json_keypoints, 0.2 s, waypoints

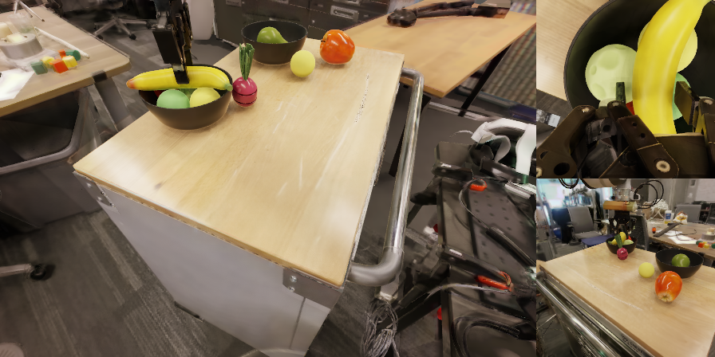R 733 81 85, 0 1 -100, -44 90 1, 49. Camera 407 443 300, 27 -62 -73, -91 -40 0
{"arm": {"points": [733.2, 80.3, 204.5, 747.8, 50.3, 84.2, 717.7, 112.0, 84.8]}}

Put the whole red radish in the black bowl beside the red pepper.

{"arm": {"points": [727.5, 77.1, 224.0, 741.3, 46.6, 103.8, 712.6, 109.2, 104.3]}}
